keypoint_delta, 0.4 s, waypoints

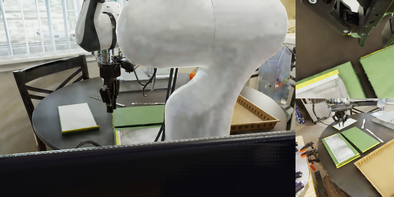R -127 354 881, 0 100 0, 21 0 98, 27. Camera 433, 0 34 94, 100 0 0

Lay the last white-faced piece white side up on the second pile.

R407521460528499498478499504
